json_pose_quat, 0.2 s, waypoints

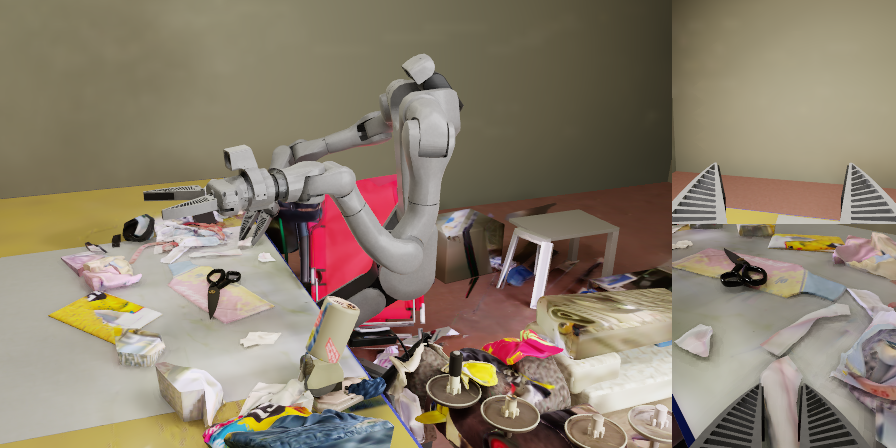R 218 -294 17, 38 69 -62, 88 -48 1, 35. L 341 483 398, 90 43 0, 43 -90 0, 119. Base. Camera 89 1746 810, -7 -94 -34, -100 8 0
{"right": {"position": [0.218, -0.294, 0.017], "rotation": [0.221, -0.772, -0.462, -0.375], "gripper": 0.035}, "left": {"position": [0.341, 0.483, 0.398], "rotation": [0.156, -0.689, -0.154, -0.690], "gripper": 0.119}, "base": [0.000, 0.000, 0.000]}

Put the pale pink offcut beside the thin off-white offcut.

{"right": {"position": [0.218, -0.294, 0.019], "rotation": [0.218, -0.777, -0.458, -0.373], "gripper": 0.031}, "left": {"position": [0.341, 0.483, 0.397], "rotation": [0.155, -0.693, -0.153, -0.687]}}
